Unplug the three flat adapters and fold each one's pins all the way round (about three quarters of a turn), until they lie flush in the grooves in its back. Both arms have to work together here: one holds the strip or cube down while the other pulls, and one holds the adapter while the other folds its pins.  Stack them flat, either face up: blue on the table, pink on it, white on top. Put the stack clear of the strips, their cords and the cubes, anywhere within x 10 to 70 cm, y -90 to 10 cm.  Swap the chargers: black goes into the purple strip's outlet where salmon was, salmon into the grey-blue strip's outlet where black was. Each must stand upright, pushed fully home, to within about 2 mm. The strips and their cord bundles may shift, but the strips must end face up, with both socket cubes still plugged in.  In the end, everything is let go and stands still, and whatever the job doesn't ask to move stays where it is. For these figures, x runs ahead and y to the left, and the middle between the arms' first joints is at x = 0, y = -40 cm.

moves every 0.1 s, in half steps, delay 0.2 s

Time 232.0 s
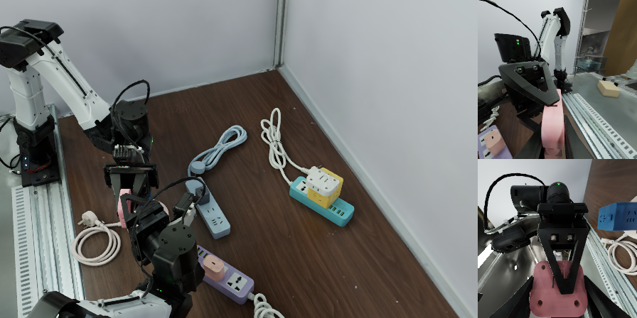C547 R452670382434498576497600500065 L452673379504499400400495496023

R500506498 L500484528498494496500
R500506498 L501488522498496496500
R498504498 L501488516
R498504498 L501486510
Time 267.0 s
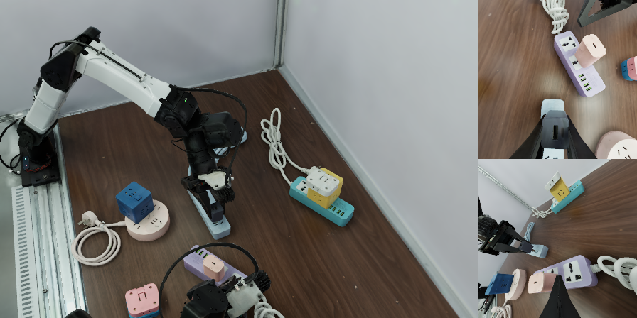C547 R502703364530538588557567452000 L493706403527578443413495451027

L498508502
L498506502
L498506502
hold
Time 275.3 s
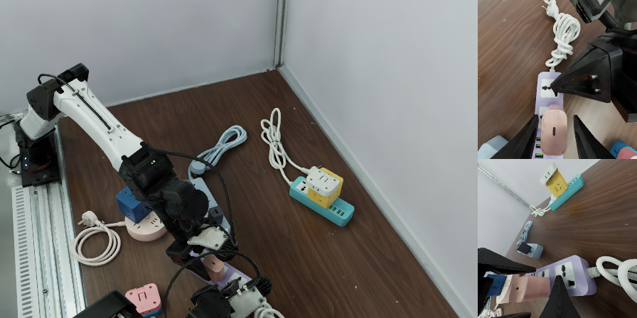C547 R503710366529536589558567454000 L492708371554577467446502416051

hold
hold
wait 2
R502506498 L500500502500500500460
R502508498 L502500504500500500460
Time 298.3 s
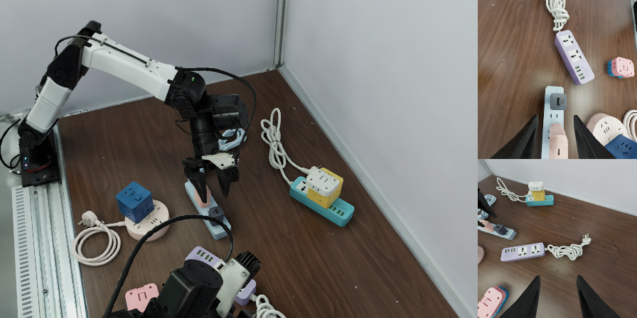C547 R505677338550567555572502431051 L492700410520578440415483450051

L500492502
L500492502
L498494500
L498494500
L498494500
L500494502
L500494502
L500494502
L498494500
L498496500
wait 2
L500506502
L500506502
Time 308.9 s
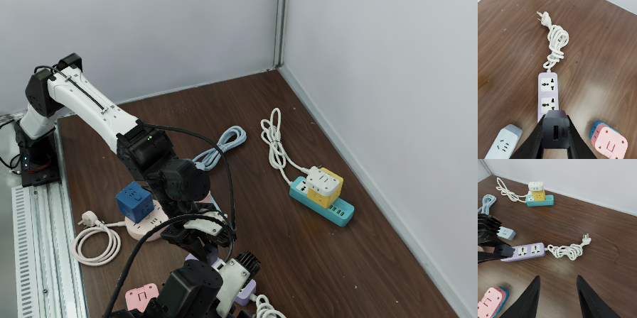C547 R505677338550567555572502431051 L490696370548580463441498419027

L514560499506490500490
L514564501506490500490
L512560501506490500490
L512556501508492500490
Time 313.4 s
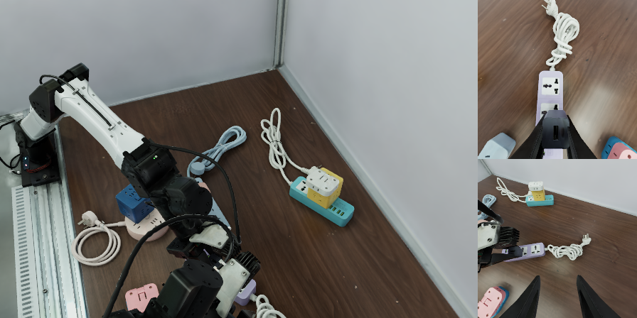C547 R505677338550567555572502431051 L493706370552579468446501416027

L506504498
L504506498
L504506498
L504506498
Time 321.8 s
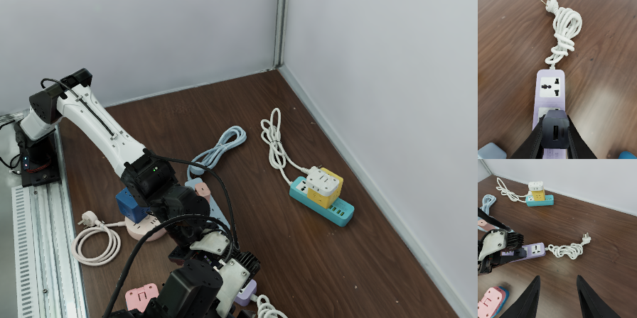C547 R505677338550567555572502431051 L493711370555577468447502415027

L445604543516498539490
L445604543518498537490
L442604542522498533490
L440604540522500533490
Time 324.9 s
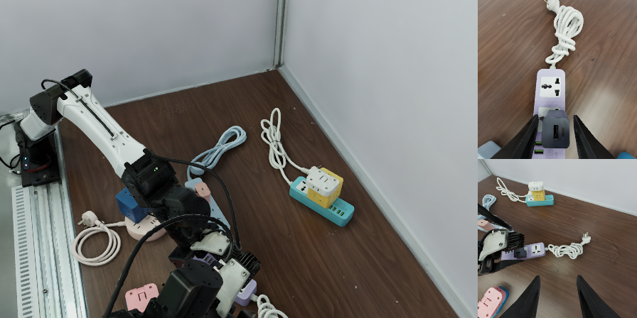C547 R505677338550567555572502431051 L493711370555578469449502414050

R511506519502500500500 L479414521498500494500
R522514537504498498500 L472390536496496494500
R527516548 L472382542496496492500
R536518566506498496511 L477398555495492490509
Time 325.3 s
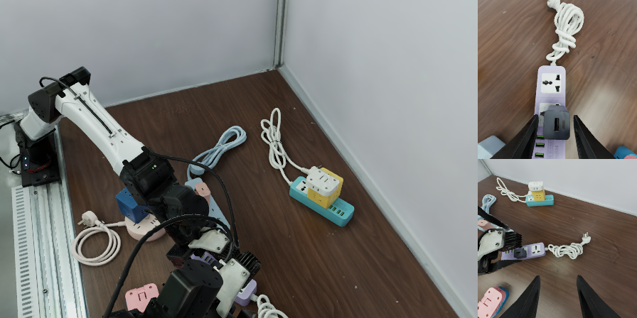C547 R505678338550567555572502431051 L491709371554578470449502414051

R543512578509498491511 L478426567498488492509
R553506589513500489508 L477454586500484494506
R549488575515502487500 L492464573500484494500
R553476579517502485507 L501454576497484490506
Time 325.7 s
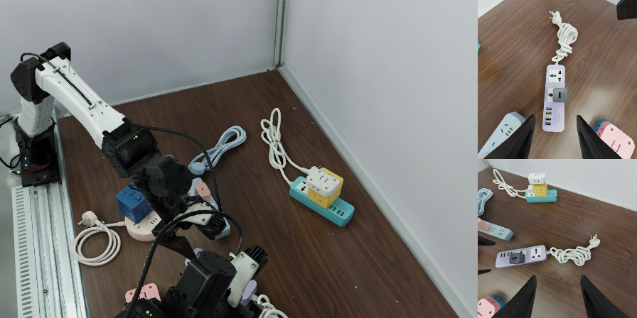C547 R508686346547569554574502433062 L485697377556577469451501413059

R555472583519502485507 L504442574495482486506
R562480594519502485505 L497440584495482486505
R551486577515502487500 L502442568495484484500
R549488575515502487506 L504440568495484484507
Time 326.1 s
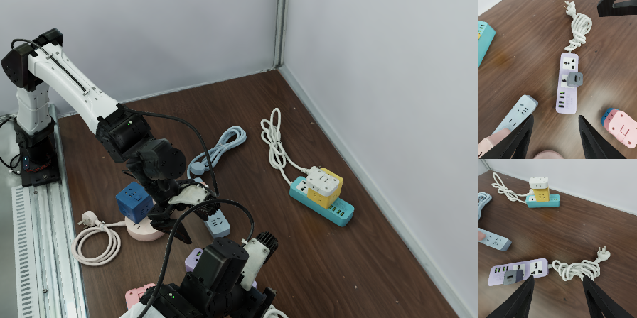C547 R514689356548567557575502434068 L482696388557578473457501410064

R551482579515502487506 L502446570495484484506
R558484593517500487500 L495452582495482486500
R549484579515500489500 L498454572497484488500
R545490575515502489507 L500446572497484486506
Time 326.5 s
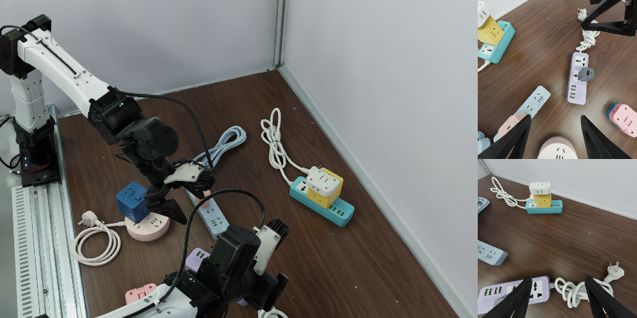C547 R520692366549564559576502435074 L480692398561576476463501407071

R547490579515502489507 L498448570497484486506
R554490593515500487500 L489456585497482488500
R547490577513500489500 L494460572499484490500
R545492573513500489506 L496456572499484488506
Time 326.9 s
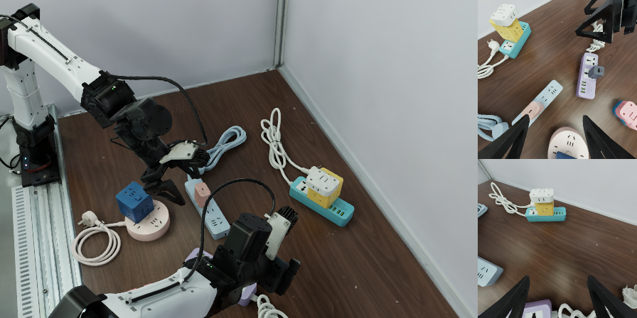C547 R525695376550561561576502435080 L477688408564574479469500405076

R547492575513502489506 L494458572499484490506
R554494591515500489500 L485466585500482492505
R543494578513500489500 L491468575500484492500
R541498574511500491500 L487466575500484492506
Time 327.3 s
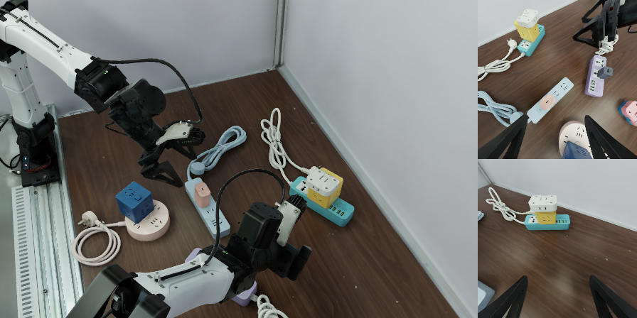C547 R531698386551558563577502436085 L475683418568572483476500403082

R541498576511500491500 L485468575502486494505
R551496589513500489500 L479472585502484496500
R541498574511500491500 L482474571502488496500
R534502566510500493500 L482474569502488496500
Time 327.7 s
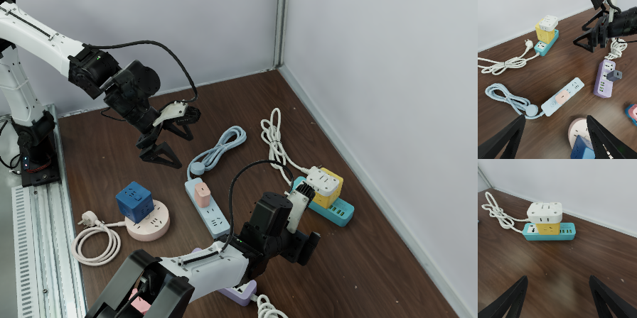C547 R537701396552555566578502437086 L473679429571569488484499401087

R530496558508502494500 L480478563502490496500
R532488562510502493500 L480482565502492498500
R527494554506502494500 L482482559502492498500
R519502541 L485484543
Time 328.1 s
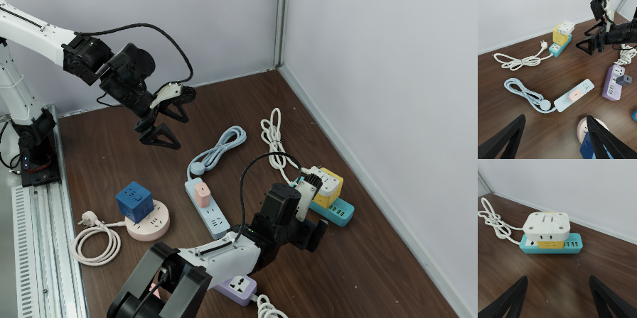C547 R543703405553551568578502438086 L471676439573568493493498400087

R516506531 L486488533504500500500
R514504527 L488494527504500500500
R512502525 L489492525
R509500523 L489492525
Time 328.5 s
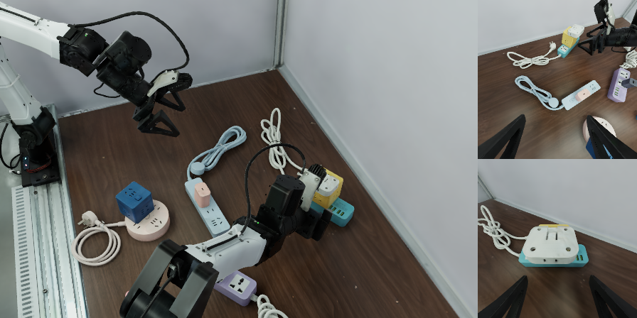C547 R546703411554548569578502438086 L469674446574567496497497400087

R507502522 L491492523504500500500
R507506522 L491490523
R507506524 L491492523
R505506518 L491492519
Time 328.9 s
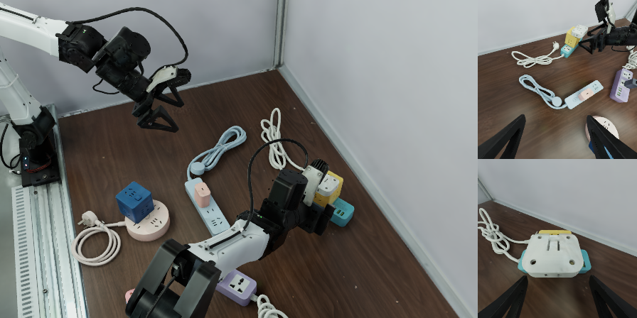C547 R547702415554548569578501438086 L468673449575567497499497400087

R503506512 L493492514
R500504506 L494492508
R502502506 L496494504
R502500506 L496496506
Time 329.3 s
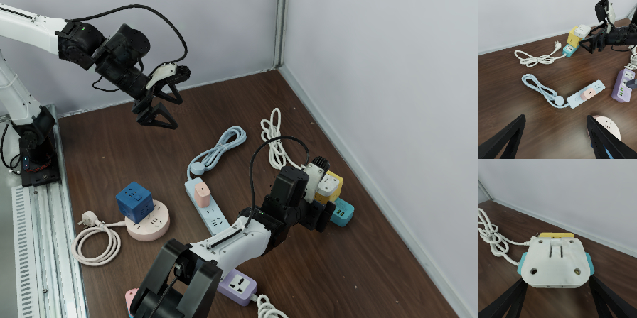C547 R548703416554549569578501438086 L468673450574567498500498400087

R502500506 L496494506
R502500506 L496494506
L498494504
L498498500
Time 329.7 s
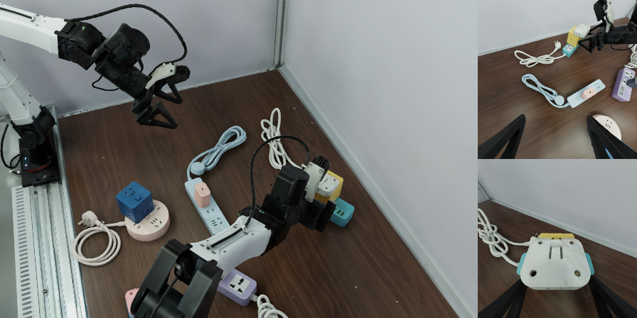C547 R548703417554549569578501438086 L467672451574567498499498400087

L500500500
hold
hold
hold
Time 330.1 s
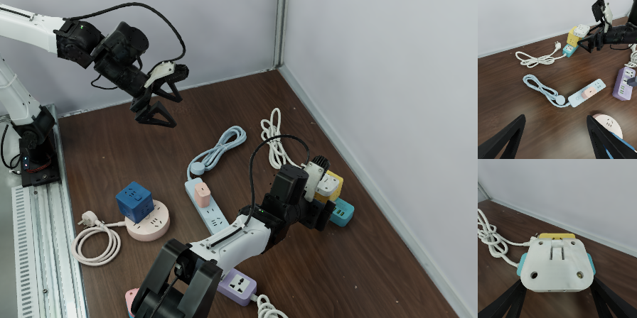C547 R548703417554549568578501437086 L467672451574567498498499400087

R504500508504500498500
R507502518
R516514527
R522522533
R522530531
R520536525
R511528513
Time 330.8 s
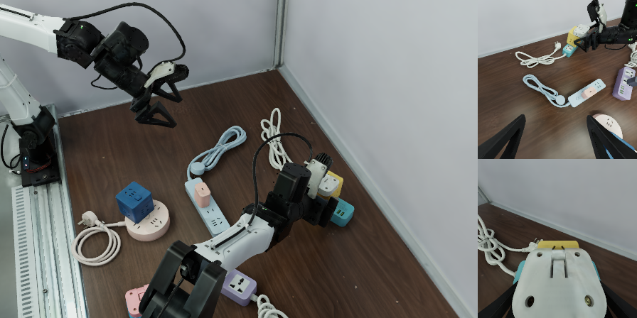C547 R551705422555546569578502437086 L467672451574567498498499400087

R504514506
R500504498
R502494500
R502492500502500498481
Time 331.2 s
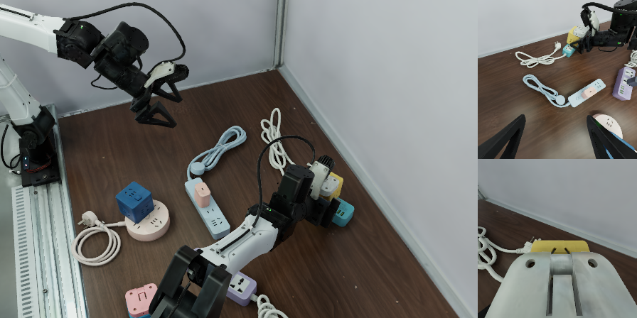C547 R553709424555548569578502437086 L467672451574567498498499400087

R502494500502500498481
R502496500502500498487
hold
R502496500
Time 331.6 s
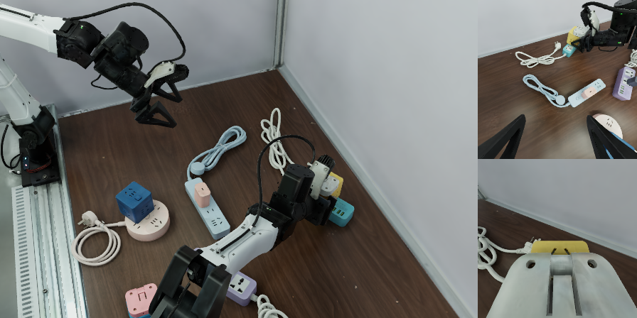C547 R553709424555548569578502437068 L467672451574567498498499400087

R502496500
R502496500
hold
R500498498500500500460
R500502498500500500460
R498504498498498500460
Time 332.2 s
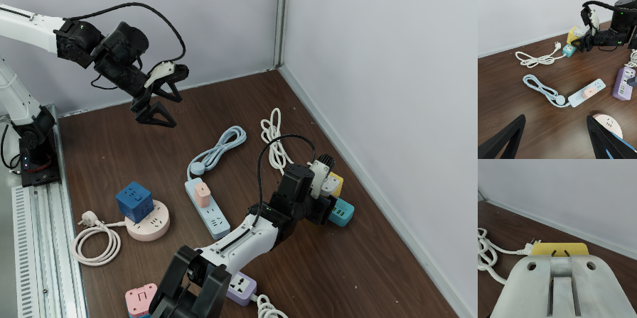C547 R553708424555547569578502437064 L467672451574567498498499400087

R498502498498498500460
R498504498498498500460
R498502498
R498502498
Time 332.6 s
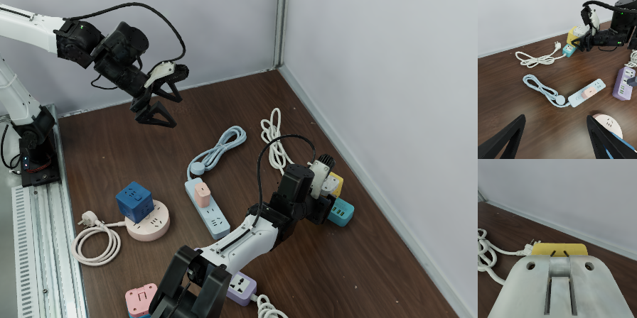C547 R553708424556546569577502437060 L467672451574567498498499400087

R498504496
R498502496
R479504485496510502490
R462504476496522502490
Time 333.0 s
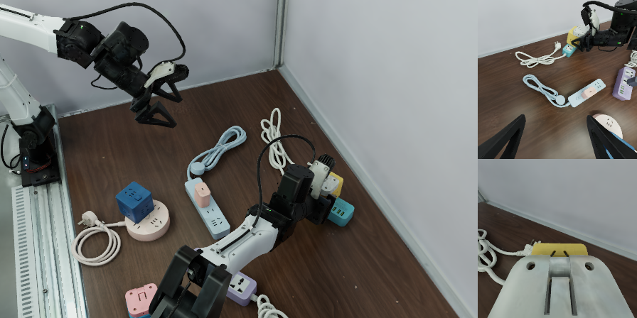C547 R553708424556545570577502437060 L467672451574567498498499400087

R438504464496534504490
R426504462498544504490
R417502461500550502490
R417502461502552502490
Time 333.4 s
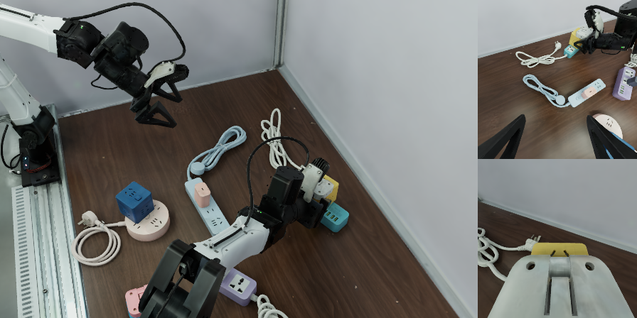C547 R549708420561546564572500431060 L467672451574567498498499400087

R419500457502554502490
R421500453502556502490
R423498449502556502490
R426498444500556502490
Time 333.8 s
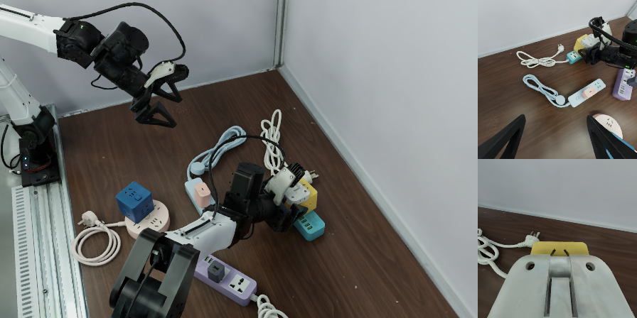C547 R537708416574546549556499417060 L467672451574567498498499400087

R447498451498544502490
R455498451498542502490
R461496452498538500490
R463496452496538500490
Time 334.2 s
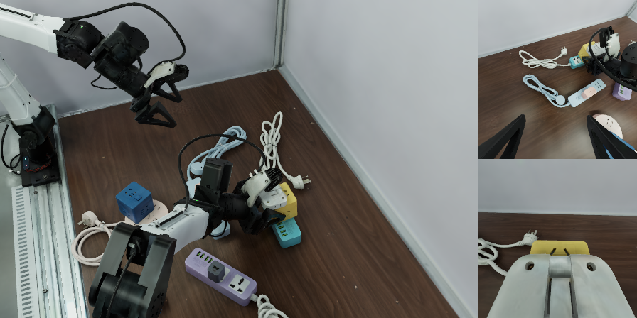C547 R526709412582546534538501408060 L467672451574567498498499400087

R465496458496534500490
R476494467494526500490
R480494471494522498490
R482494475496520498490
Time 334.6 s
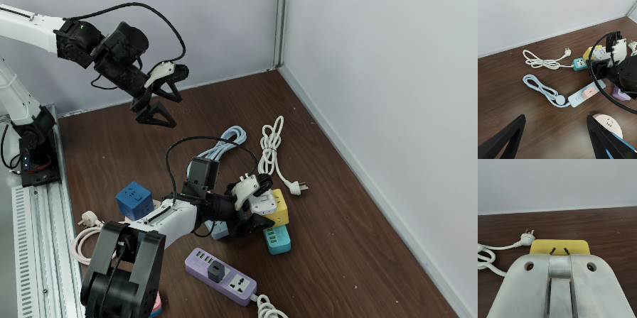C547 R522709407586546523526502403060 L467672451574567498498499400087

R481494477496520496490
R481492479496520496490
R479492481496518496490
R481492481496518494490
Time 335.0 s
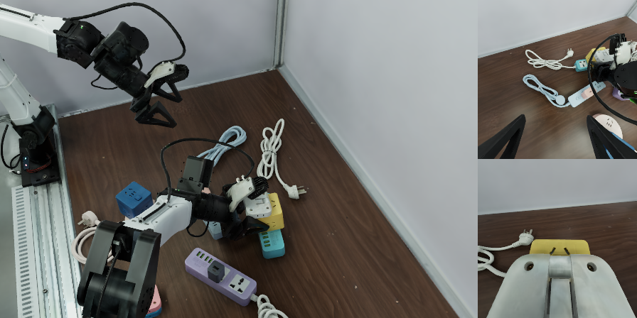C547 R519709405586547518519501402060 L467672451574567498498499400087

R487492485498516492490
R493492488498514492490
R500492494497512490490
R502490496497510490490
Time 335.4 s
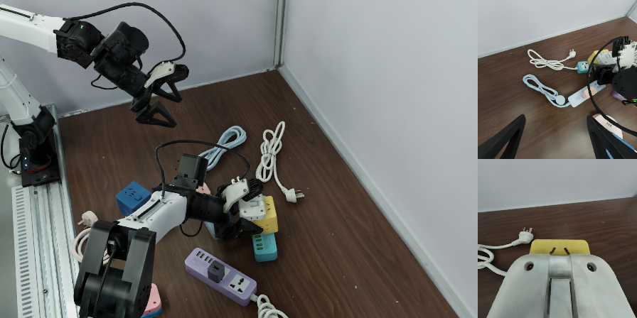C547 R517709403586549514516501401060 L467672451574567498498499400087

R504490498497510490490
R504490498499510490490
R502490498499508490490
R502490496500506492490
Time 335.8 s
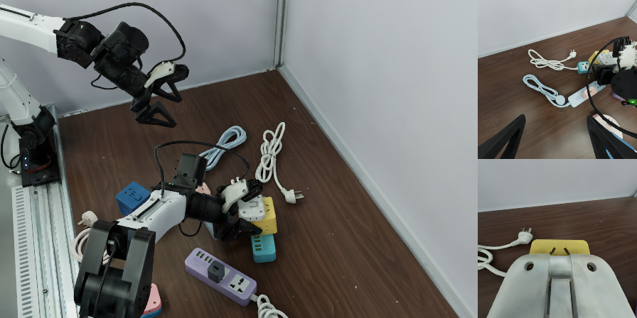C547 R517709402586549512514500401060 L467672451574567498498499400087

R502490498500504494490
R504492498
R504492500
R504492500
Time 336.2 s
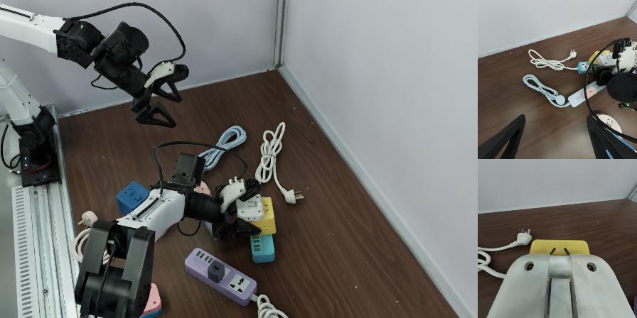C547 R516709402588547510511499401060 L467672451574567498498499400087

R504492500
R504492500
R504494502
R504494502
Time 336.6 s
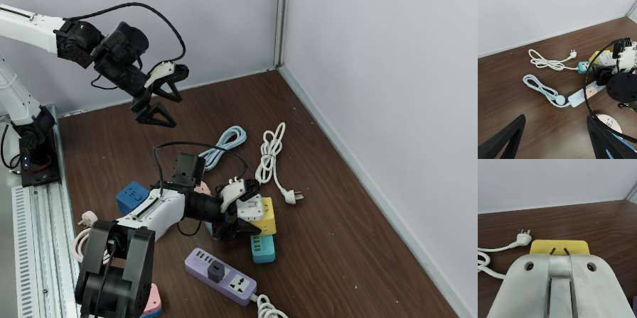C547 R516708402588546509511499401060 L467672451574567498498499400087

R502494502
R502494502
R502496500
R502496500
R502496500
R502496500
R502496500
hold
R502496500
R502496502502500500529
R500496502502500500529
R500496502502500500528
R496504504
R472494502500496506500
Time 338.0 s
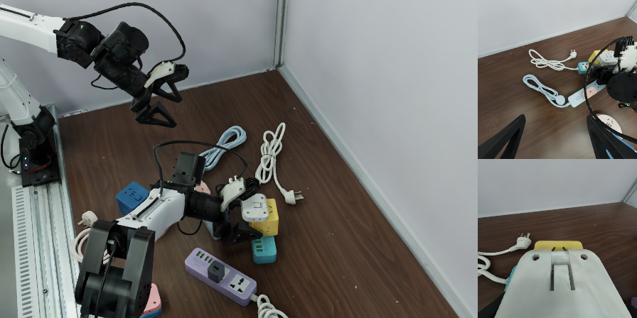C547 R517707402590544508509499400087 L467672451574567498498499400087

R446478499498496506500
R424462495498496506500
R405446494498496506500
R401430492
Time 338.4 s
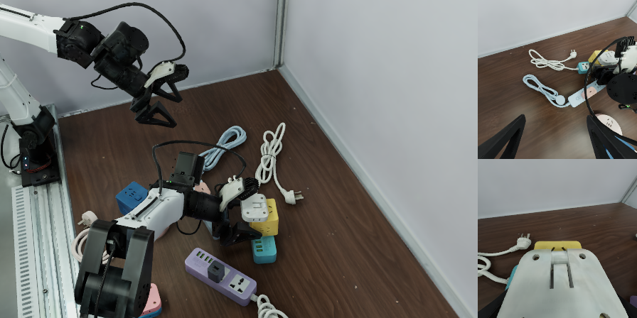C547 R515707401590544508509499400088 L467672451574567498498499400087

R427440486
R444442473502492508500
R456448461503482512500
R473454450505470518500
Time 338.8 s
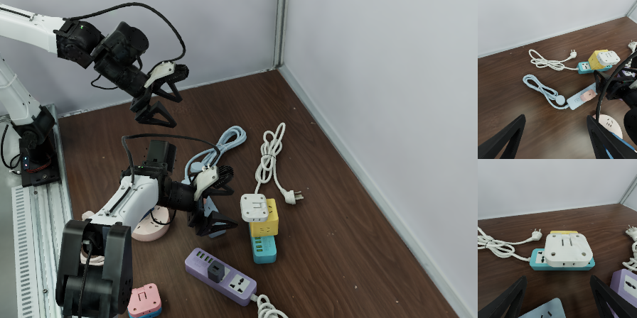C547 R502698403589544511512501401088 L467672451574567498498499400087

R480458461511456523500
R489472481516448527488
R498488496516442529488
R508502504514440529479
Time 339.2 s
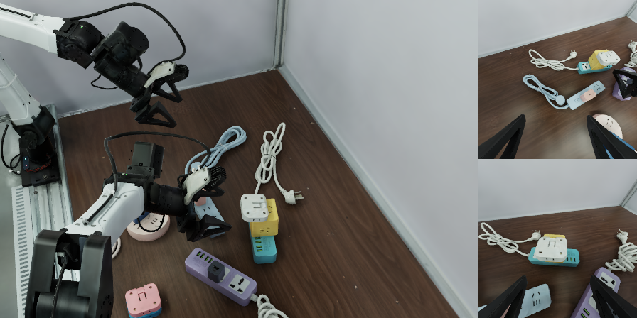C547 R498689394586547522522505403087 L467672451574567498498499400087

R506508508514436529487
R499508512514432529479
R493504516516430529487
R491502519518428529492 L515504475500496500500
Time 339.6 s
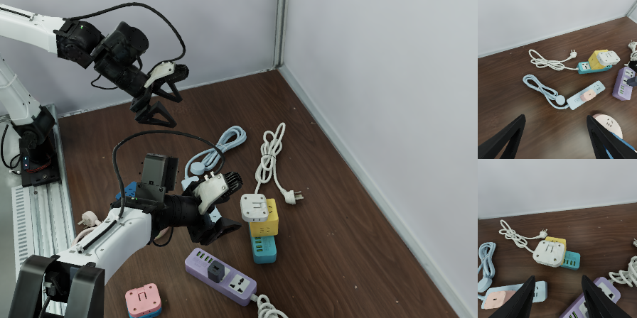C547 R503686390574554541539515409063 L467672451574567498498499400087

R489504517518428529500 L529508452500494502500
R483506517516432527487 L544512427500494502500
R479508519516436525487 L553506417500492502500
R473506520515438523491 L559488422500488496500
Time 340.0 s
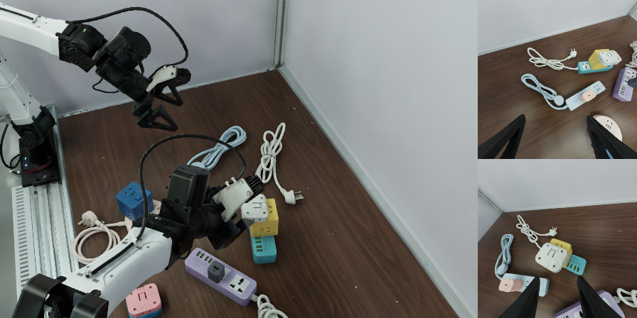C547 R508684390556557560556528422051 L468675448573569498498499400087

R467508518511450517500 L547476449500486492500
R473506516511452517500 L547478449500486492500
R479504515513452517500 L545484445500486496500
R487500515515450519500 L554488431502488498500
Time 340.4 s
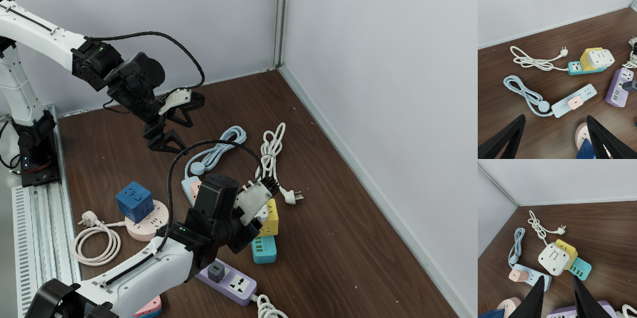C547 R510683390540557572566536434040 L475678435571571499500500400087

R487500515513456515500 L541492441502490498500
R489498523513456515487 L533498442502490502500
R486506527511452517487 L533498446504488502500
R488510527511448521491 L546496433504488502500
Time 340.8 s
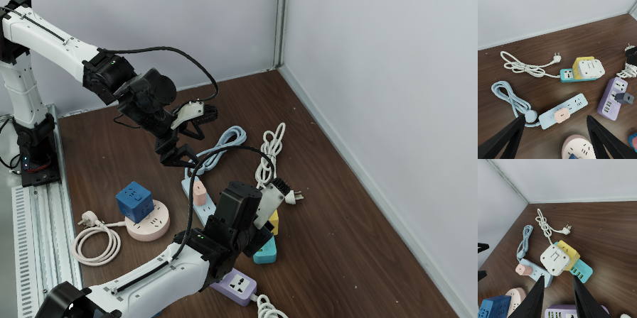C547 R513681389528555579572543445038 L482679425571570501503499400087

R479518521507456520500 L533498448504490502500
R483520515507456522487 L527504444504490504500
R477520515507454524488 L527504446506490506500
R481516521509448523492 L540500435506488504500
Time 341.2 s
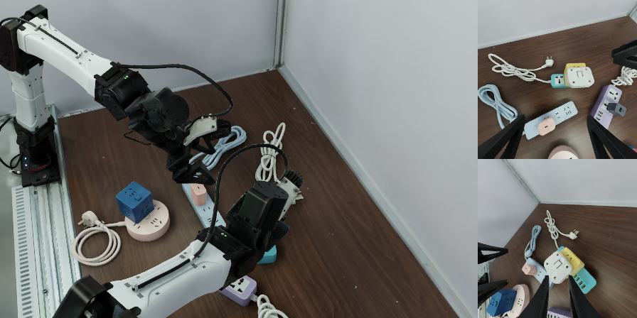C547 R517679391516551584576548457025 L489681415571571504506499400087

R475518518507454522500 L529502450506490504500
R483520515508452526500 L523516453506492506500
R485518519510448527500 L526522462506490508500
R485516523510450527500 L532514464506492504500
